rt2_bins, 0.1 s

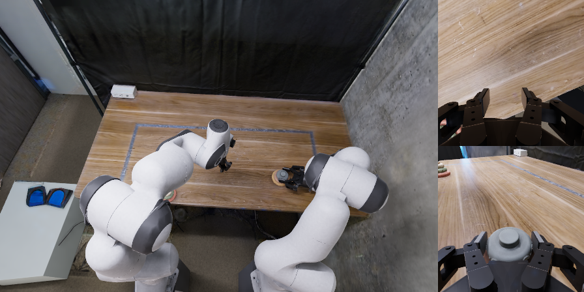R 462 -328 51, 38 83 -41, 91 -42 -1, 59. L 428 12 174, 0 0 -100, -43 -90 0, 44. Camera -87 7 1215, 52 0 -86, 4 -100 2

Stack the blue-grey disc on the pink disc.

0 127 129 127 126 126 126 12 128 128 128 128 128 128 123
